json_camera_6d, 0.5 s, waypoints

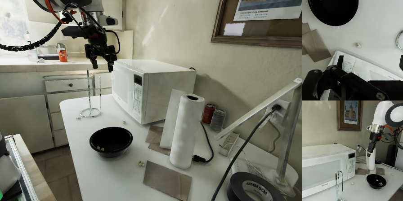R -207 -131 641, 3 87 49, -87 -22 45, 89. Camera 453, 8 -93 -36
{"arm": {"position": [-0.207, -0.131, 0.641], "rotation": [-0.498, 0.435, -0.750, -0.866, -0.219, 0.449], "gripper": 0.089}}

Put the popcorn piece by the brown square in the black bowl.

{"arm": {"position": [-0.169, -0.005, 0.799], "rotation": [-0.667, 0.407, -0.624, -0.744, -0.322, 0.585], "gripper": 0.089}}
